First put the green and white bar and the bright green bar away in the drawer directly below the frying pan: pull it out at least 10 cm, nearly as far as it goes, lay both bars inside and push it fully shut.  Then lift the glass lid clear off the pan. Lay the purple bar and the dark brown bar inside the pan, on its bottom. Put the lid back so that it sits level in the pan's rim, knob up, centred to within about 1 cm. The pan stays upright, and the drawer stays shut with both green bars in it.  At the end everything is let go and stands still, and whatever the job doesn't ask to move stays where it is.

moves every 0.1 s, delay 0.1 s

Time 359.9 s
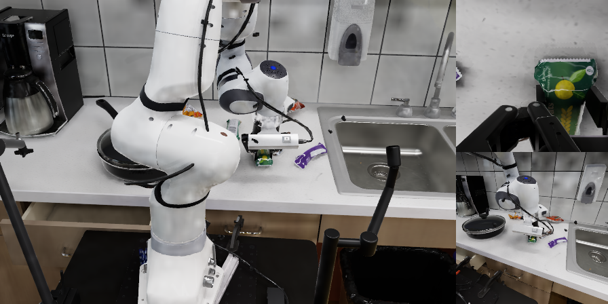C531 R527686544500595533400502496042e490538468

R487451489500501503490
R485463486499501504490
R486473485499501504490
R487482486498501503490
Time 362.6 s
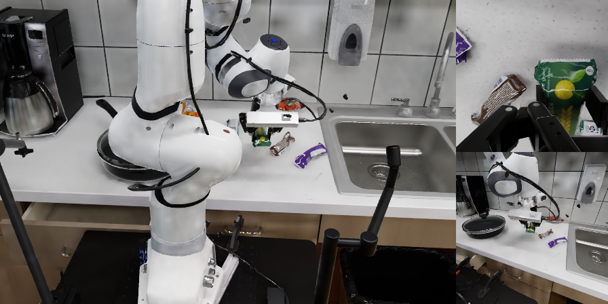C531 R524670541498595532400499496042e483530453

R501499502
hold
hold
hold
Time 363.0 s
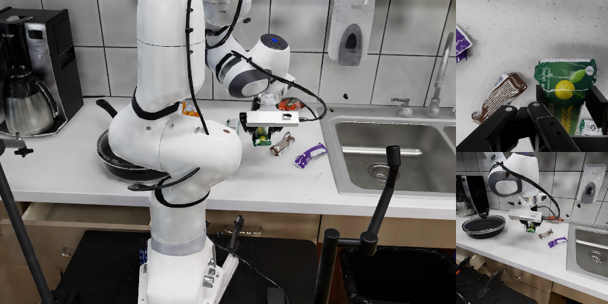C531 R524669542498595532400499496042e483530453

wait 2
R491499490497500500490
R481498480494500500490
R463495462488501501490
R448491446485501501490
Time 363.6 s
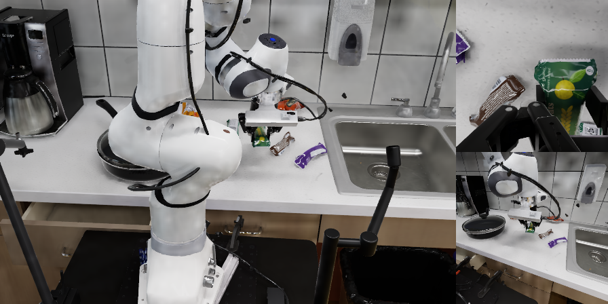C531 R522670540498596529400499495042e482530451

R438486434483501501490
R434482428482502501490
R434482425482502500490
R436483425482502499490
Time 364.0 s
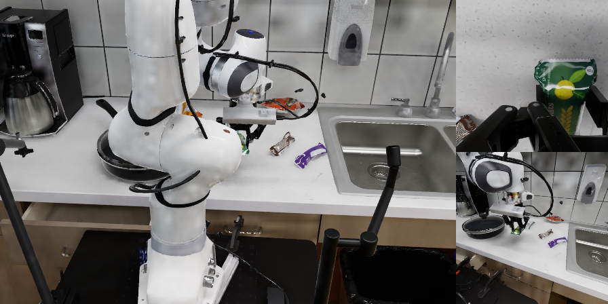C531 R504669526494599511400495495042e476527440

R437487427482502498490
R437490429481502498490
R436495433481503497490
R436498436481503496490
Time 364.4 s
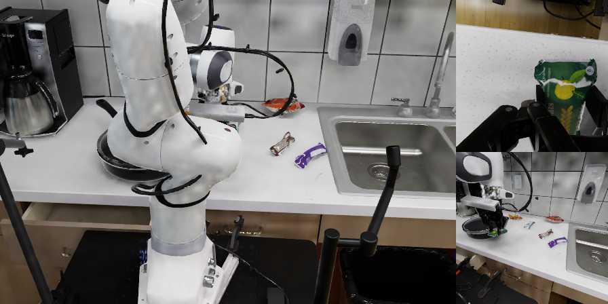C531 R483667508492599491400492496042e468526425

R434503441482504496490
R432506444482504496490
R433512449482504496490
R433516454482504496490
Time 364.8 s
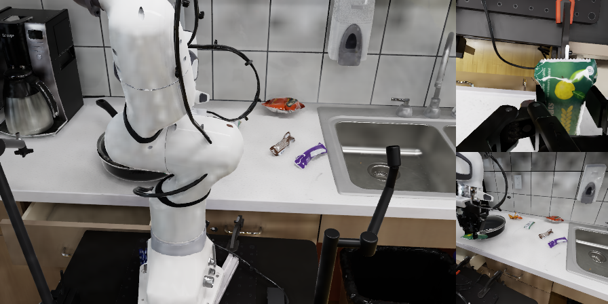C531 R461667493493596473400492499042e465527420

R435525463483505495490
R435532471483505495490
R438540483486506496490
R440548493489506496490
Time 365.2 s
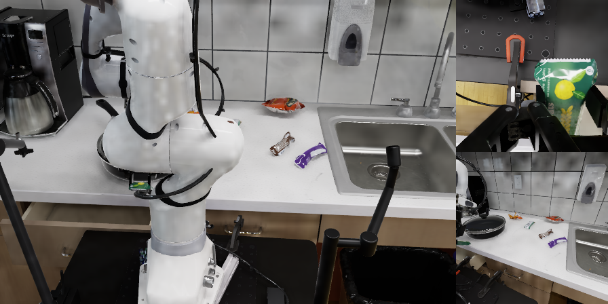C531 R441673482496591460400496501042e464527429

R451555503496506497490
R460558510502505497490
R476557517509504497490
R488553521515503497490
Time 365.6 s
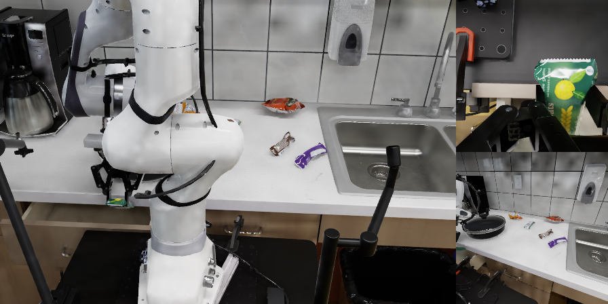C531 R427687484496591459400498505042e462530452

R495546525521502497490
R500539524524502497490
R503529517525501497490
R503521512526501497490
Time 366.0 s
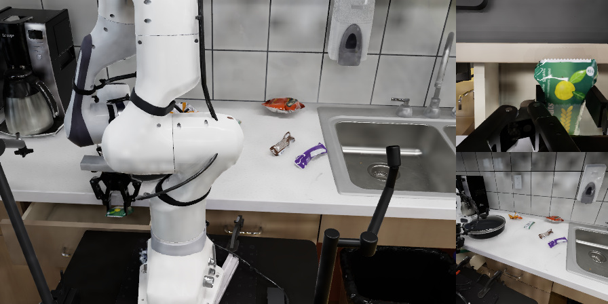C531 R425701493497598479400498507042e459536466

R502523506525501497490
R501528504524501498490e419531493
R500536501520500499490e417543501
R503544499516500498490
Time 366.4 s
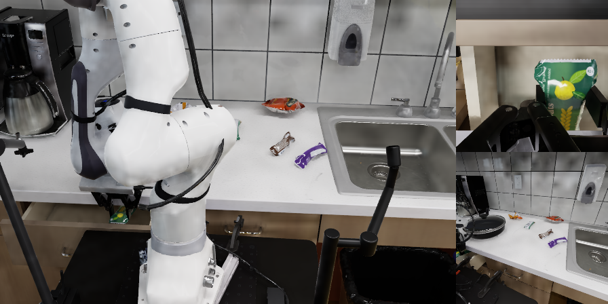C531 R424708497499600503400499507042e444542468

R506546500511501498490
R506545503508501499490
R504538505505502499490
R502530505504502500490
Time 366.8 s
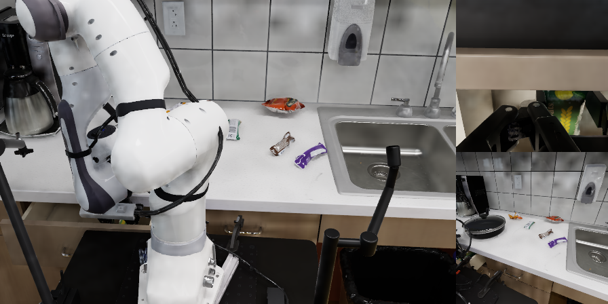C531 R425720496501599514400500506042e425556471

R501521504503502500490
R499513502
R499506500501501501520e495509503
R498502498501501501520e498503501
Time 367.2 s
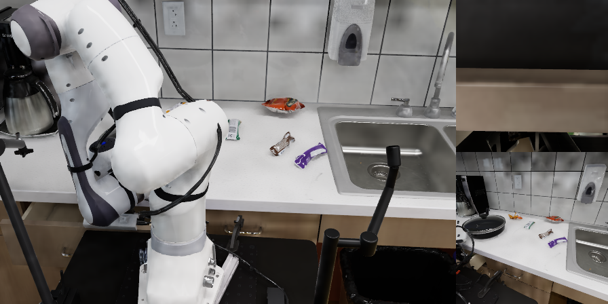C531 R426727498502599517400501506042e420564474

R499499497501501501520
R499499496500501501513
R499499496
R499499496
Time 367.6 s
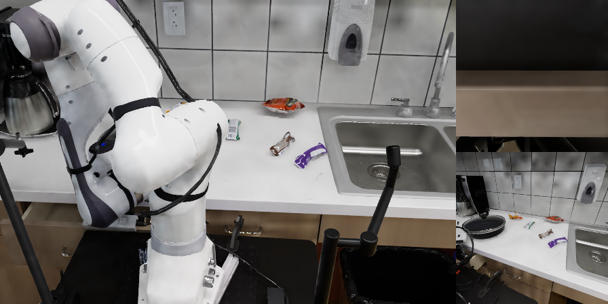C531 R426727498502598517400500507062e419565474

R500499496
R501499497
R502499498
R502499498
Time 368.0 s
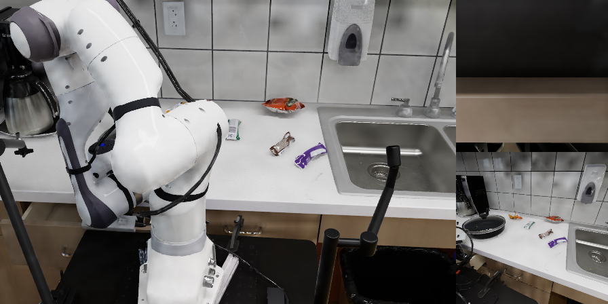C531 R425727497501598517400500507062e419565474

R501499499
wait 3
R500486499
R500473498498500500500
R499455494494500500500
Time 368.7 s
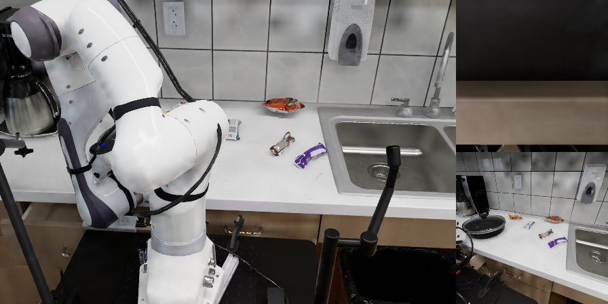C531 R426727497501599517400500507062e421564474

R500441491491500500500
R501429486485500500500
R502421480480500500500
R507412479480500497500
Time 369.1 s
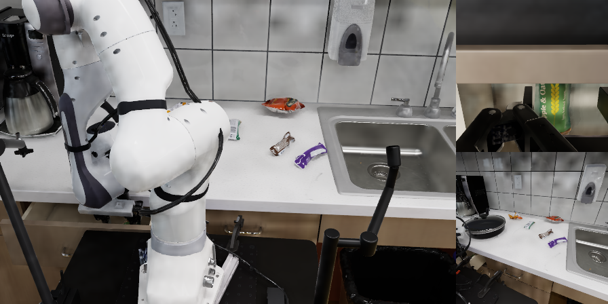C531 R424715495501600508400500508062e433549468

R515405481483500494500e598429405
R530404497489499494500
R538409506493498495500
R546423520497498498510
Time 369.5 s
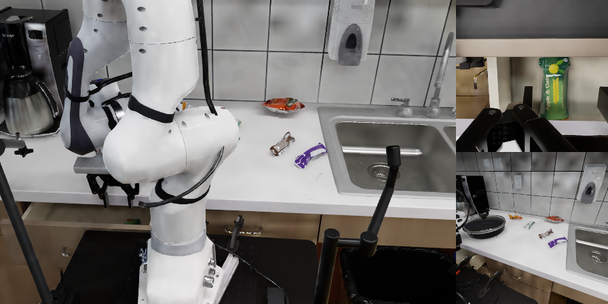C531 R427691493504599490400505507062e458531451

R553437534500499501510e536490432
R558450545502500503513e524496456
R559459551503500504505
R555465555503499504509
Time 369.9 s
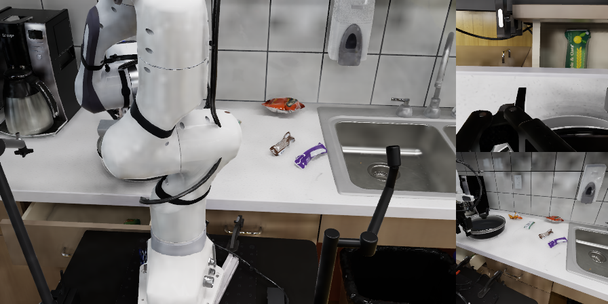C531 R442673504502600492400503506075e470526431

R553468558503499503505
R553474562502498502508
R554478565502498501500
R554487568502499500500
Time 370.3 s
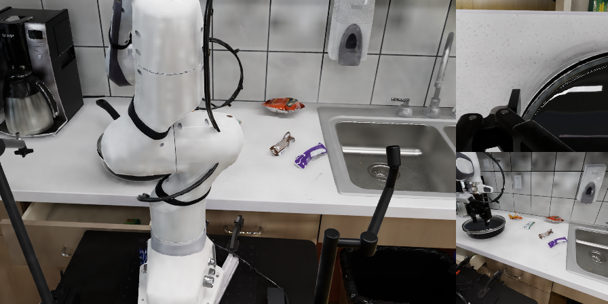C531 R459664521497600499400497505084e473526430

R554494571502499499500
R553502574502499498500
R553507577503499497500
R552510580504499497500
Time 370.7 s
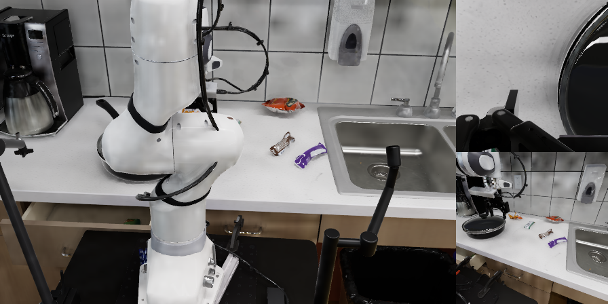C531 R475660540496600505400496504086e474527441

R551513581504499497500
R550514582504500498500
R550515583504500498500
R548523580505500498500
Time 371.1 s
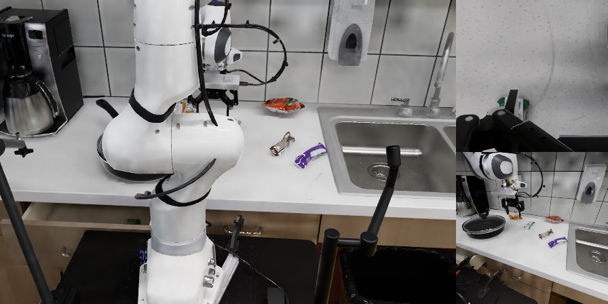C531 R490661561498599511400498503086e476531458

R546532576505500498500
R535541560503500498500
R525547546
R513541531
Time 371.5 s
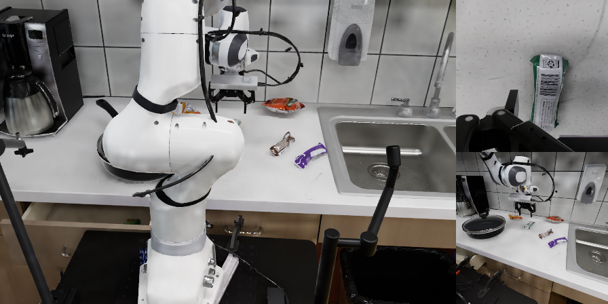C531 R503669578499599516400499503086e478539474

R505531522
R501519516
R500510512
R500504510
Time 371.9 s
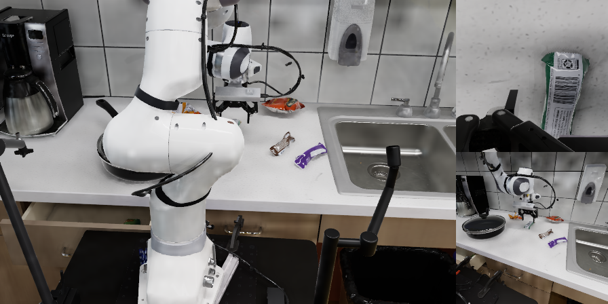C531 R505679582500599515400499503086e480546482

R501501509
R501500508
R501500508
R500501507
R500501507
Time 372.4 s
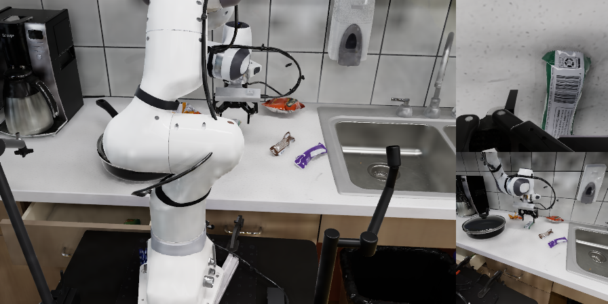C531 R506679583500599515400499503086e480546483

R500501506
R500501505
R500501503
hold
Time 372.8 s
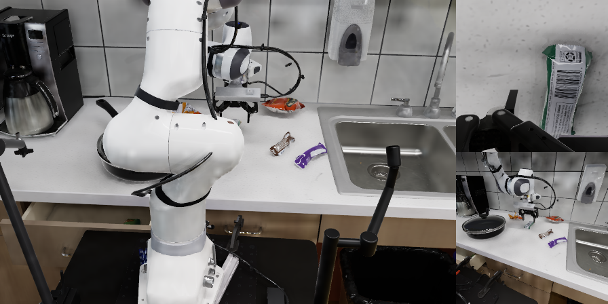C531 R506680585500599516400500503086e480547484

hold
hold
R499499498
R499499498
R499499498
R499499498
R499499498
R499499498
R499499498
R499499498
R499499498
R499499498
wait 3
R500486500
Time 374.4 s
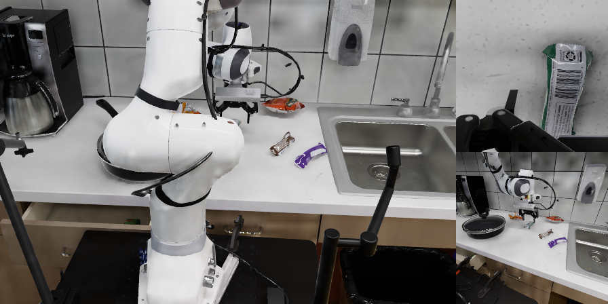C531 R506680585500599516400499503086e480547484

R500474500
R500464500
R502458500
R503465499
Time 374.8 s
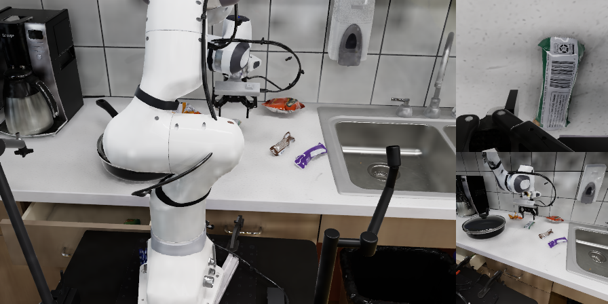C531 R505674585499599516400498503086e480545482

R505473499
R505484499
R506492499
R506497499
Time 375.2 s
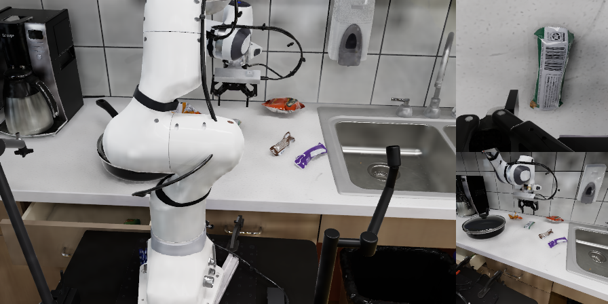C531 R504665586498599516400497503086e479542477

R506500499
R506500499
R506500499
R506500499
R505500500
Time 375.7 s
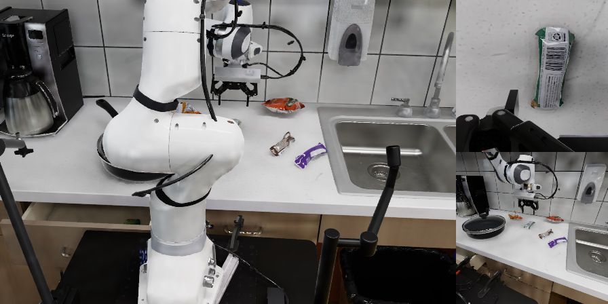C531 R505665585499599516400498503086e479541477

R503500500
hold
hold
hold
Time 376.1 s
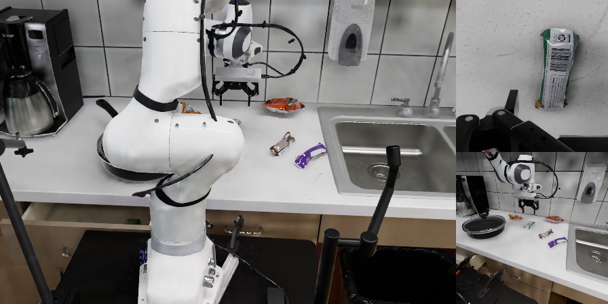C531 R506664585500599516400500503086e479541477

hold
R499513502505502500500
R498526503510503499500
R497543503514505499493
R495558502516505500493
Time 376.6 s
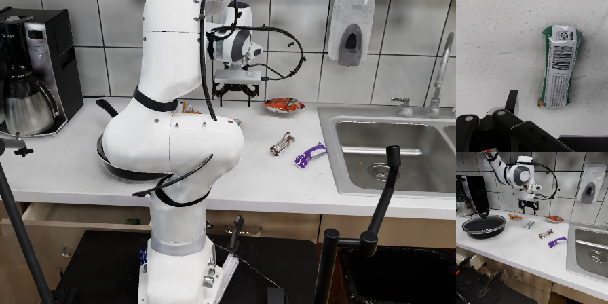C531 R506667586501598520400500505085e479542478

R496559500512504500495
R500555499509502500500
R503540501506500500500
R504528502504500500500
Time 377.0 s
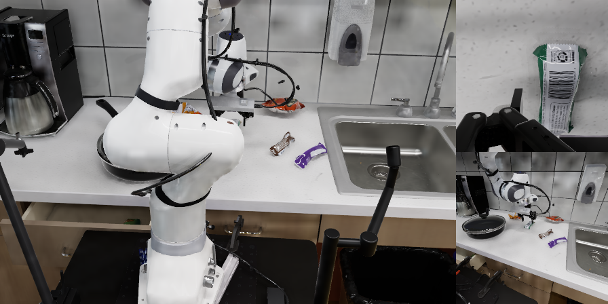C531 R504683585503596529400500510079e480547484

R504517503504499500500
R503510505504499500500
R502506506504499500500
R503504505503499500500
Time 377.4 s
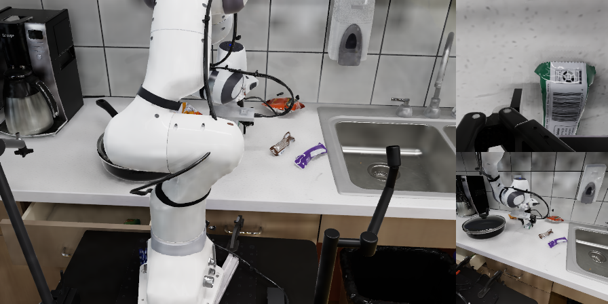C531 R504688584503595530400500510079e482550487

R503503505503499500500
R503503505503499500500
R503503505503499500460
R503504504502499500460
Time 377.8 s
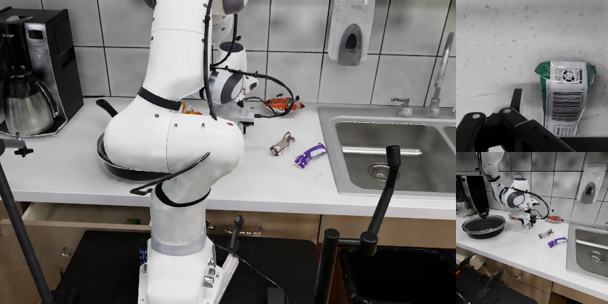C531 R504689585503595531400500510078e482550487

R502504503502500500460
R501502502501500500460
R499490501501500500460
R499478501500500500460
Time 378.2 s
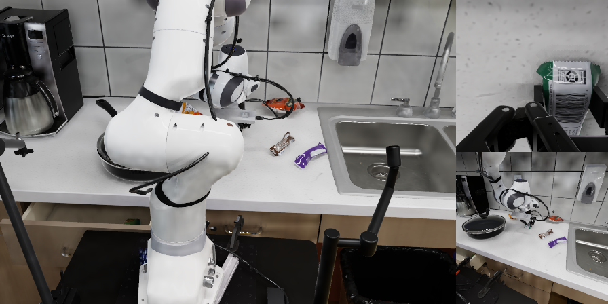C531 R505690586503595532400500509043e483551487

R499462500500500500460
R498449497499500500460
R498448493498500500460
R497452490
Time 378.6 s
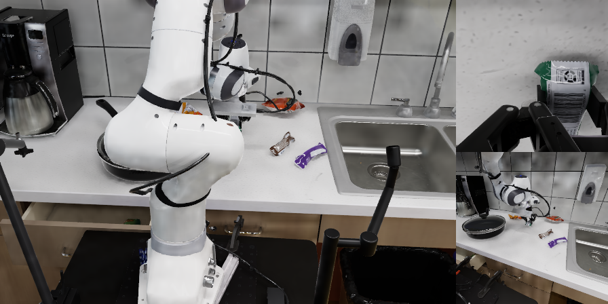C531 R505682589503594535400500509040e482548485

R497464487497501500490
R497475484496501500490
R497484483496502500490
R497489483496502500490
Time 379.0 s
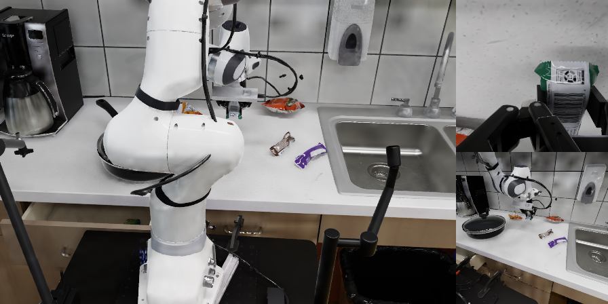C531 R505672590502593535400500508040e480544480

R497492484496502500490
R497493484496502501490
R498494485496502501490
R498494485497502500490
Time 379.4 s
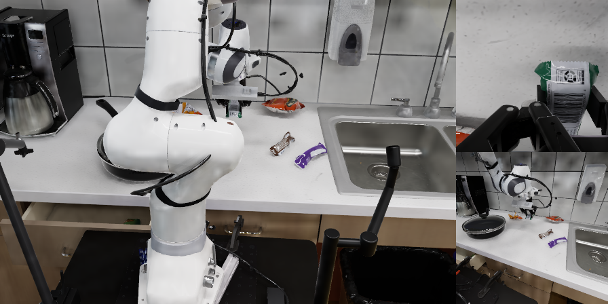C531 R505671589502594535400500508040e480543479

R498493486497502500490
R498493487497502500490
R497494491
R498497495
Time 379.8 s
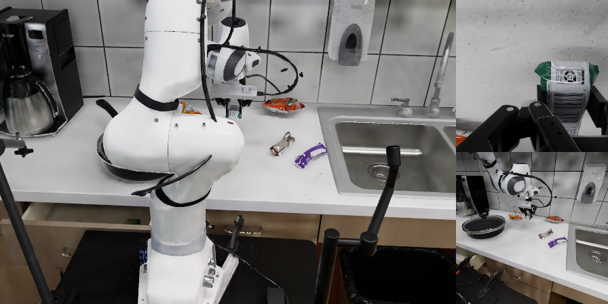C531 R505670587503594533400500509040e479542477

hold
R501502500
R501503502
R501502503
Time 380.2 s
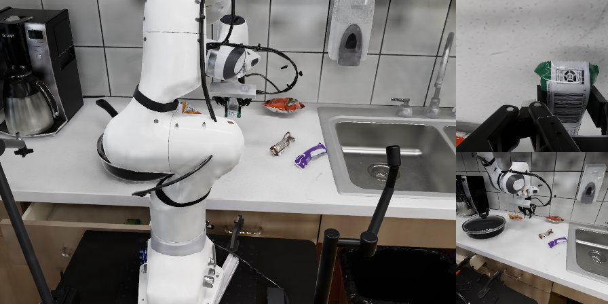C531 R504669585503595532400500510040e479541476

R501502503
R501502503
R501502503
R501502503
R501502503
R501502503
R501501503
R501500504
R501500503
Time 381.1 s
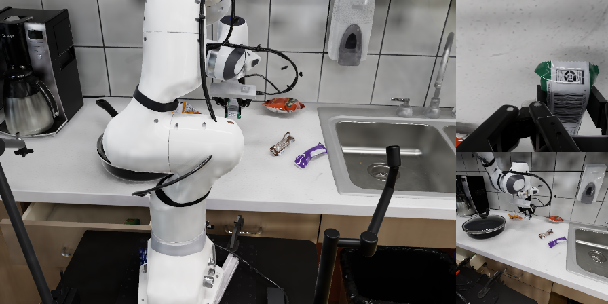C531 R504670585503595532400500510040e479541476

R500500503
R500500501
hold
hold
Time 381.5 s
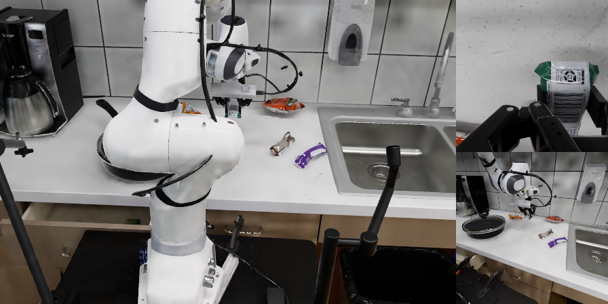C531 R505670586503595532400500510040e479541476

hold
R493497489500499501490
R486495478499498502490
R473490457498496504490
R462483439497495505490
R455477424496494506490
R452473415496494507490
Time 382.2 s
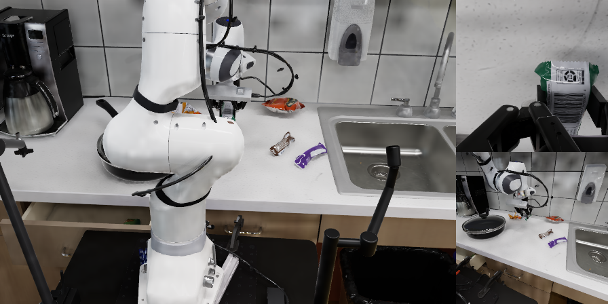C531 R498670578500596529400498507040e478538471

R451472410495493508490
R450473408495493508490
R450474408494493507490
R449476408493494507490
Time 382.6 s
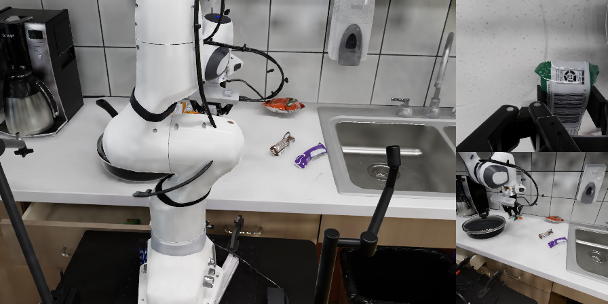C531 R484664558492597524400492502040e475530454

R449478409492495506490
R450479410490497506490
R450481411488498504490
R452482412486499503490
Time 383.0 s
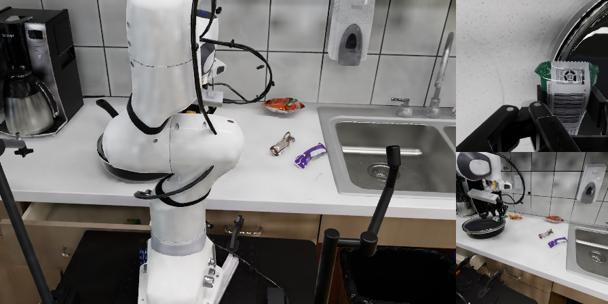C531 R469659535486598514401486498040e472526433

R453485413484500501490
R455487414483500500490
R456489415481500499490
R456491416481500498490
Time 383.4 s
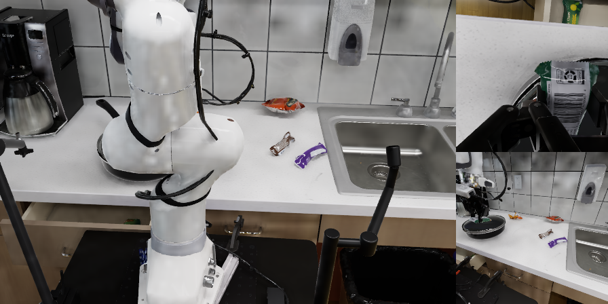C531 R454655512483598496402483499040e471527415

R453498421480501498490
R450505425479501499490
R447519436478502499490
R446531446478503498490e486490544
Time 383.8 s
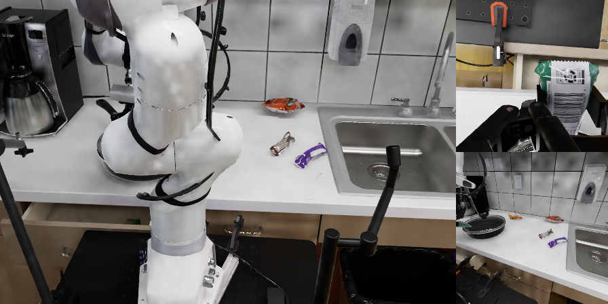C531 R439654491485596476401484501040e471529408

R447545463479504497490e476488577
R448555476479504497490
R449562492483504497490
R451567501485504497490
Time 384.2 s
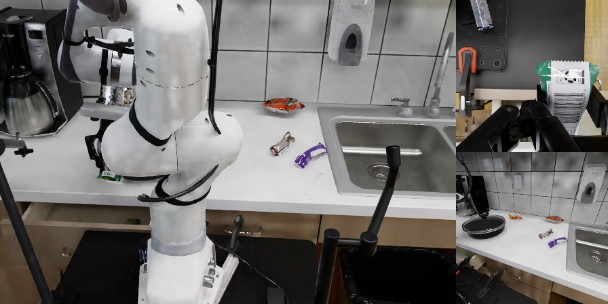C531 R425665480487591461401489505040e467527422

R455568507489504498490
R459567510493504498490
R469563515500503498490
R478558518506503497490
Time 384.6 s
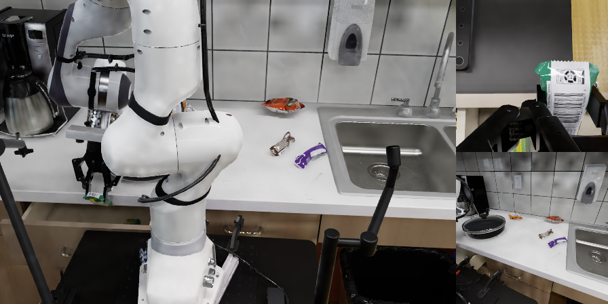C531 R414683483488588454401491509040e460530451

R487551521513502497490
R493545522518501497490
R498536521522500497490
R501529518524500496490
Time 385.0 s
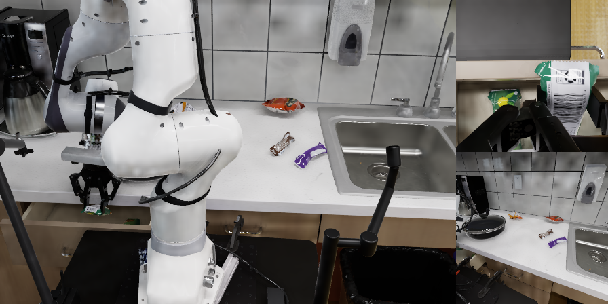C531 R409699491489594467401492509040e454538467

R504520512525500495490
R505514507525500494490
R505518504525500495490
R505524502524500496490
